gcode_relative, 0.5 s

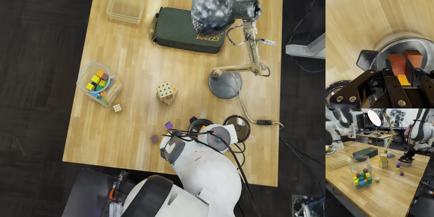R 446 -132 48, 8 -1 -100, 26 97 1, 25. Camera 311 3 1109, 19 6 -98, 31 -95 0

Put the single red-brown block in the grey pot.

G91 G1 X-0.1 Y0.4 Z-0.3 A0.0 B0.0 C0.0 S0.2
